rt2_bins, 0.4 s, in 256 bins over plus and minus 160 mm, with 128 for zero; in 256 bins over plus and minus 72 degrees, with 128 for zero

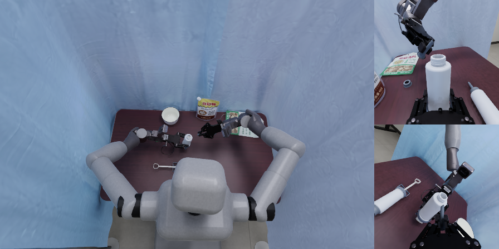R 421 -39 195, -21 93 -31, 73 36 58, 8. L 407 30 117, -9 -99 -14, -99 10 -7, 43. Camera -124 41 1285, 48 -1 -88, 2 -100 2

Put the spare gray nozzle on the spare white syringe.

0 116 143 154 161 174 126 255 128 128 128 128 128 128 255
